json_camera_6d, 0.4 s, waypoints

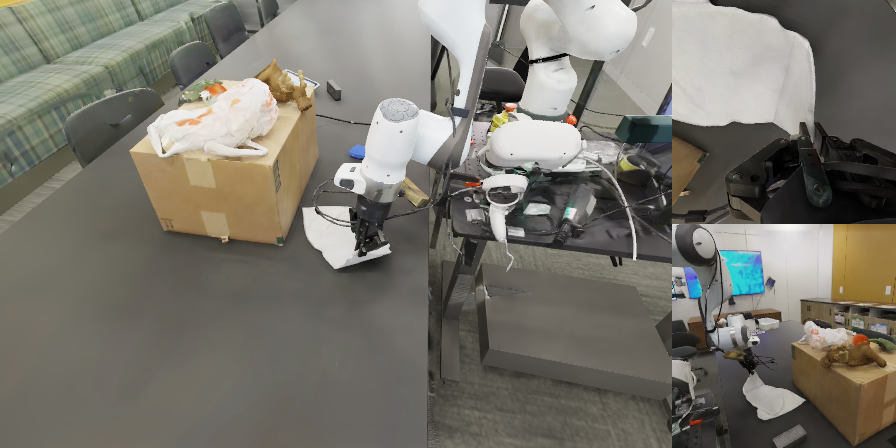R 58 60 843, -15 76 64, 45 62 -64, 9. Camera 718, -1 -74 -67
{"arm": {"position": [0.058, 0.060, 0.843], "rotation": [0.878, -0.194, 0.437, 0.454, 0.623, -0.637], "gripper": 0.009}}

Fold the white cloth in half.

{"arm": {"position": [0.057, -0.045, 0.863], "rotation": [0.965, 0.002, 0.263, 0.198, 0.655, -0.729], "gripper": 0.000}}
